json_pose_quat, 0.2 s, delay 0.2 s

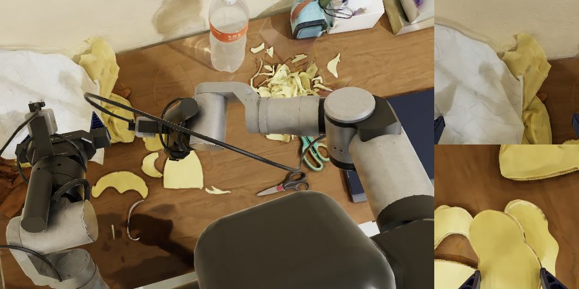R 389 61 56, 16 42 -89, 93 -36 0, 48. L 439 226 278, 80 -11 -59, -14 -99 0, 103. Camera 141 19 1183, 17 -6 -98, -33 -94 0
{"right": {"position": [0.389, 0.061, 0.056], "rotation": [0.129, -0.804, -0.549, -0.190], "gripper": 0.048}, "left": {"position": [0.439, 0.226, 0.278], "rotation": [0.033, 0.890, -0.062, 0.450], "gripper": 0.103}}

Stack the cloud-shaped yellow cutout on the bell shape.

{"right": {"position": [0.324, 0.039, 0.051], "rotation": [0.110, -0.851, -0.475, -0.194], "gripper": 0.006}}
